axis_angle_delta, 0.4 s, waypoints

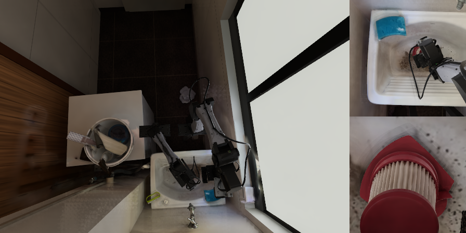R 362 91 -152, 29 15 -94, 45 -89 0, 90. L 275 181 436, 47 1 -88, 1 -100 -1, 94. Camera 133 -2 1228, -20 1 -98, 5 100 0

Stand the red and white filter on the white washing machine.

right position: 0.3 0.3 -1.2; rotation: 0.33 0.94 0.06 0.3; gripper: 8.5
